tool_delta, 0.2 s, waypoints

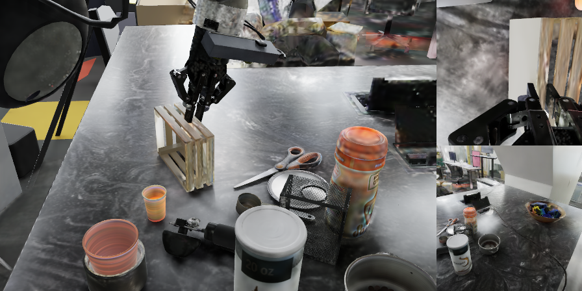R -47 378 723, -26 96 -13, -85 -29 -45, 16. Camera 494, 0 52 85, 100 0 0

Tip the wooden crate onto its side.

R502500501500500500484
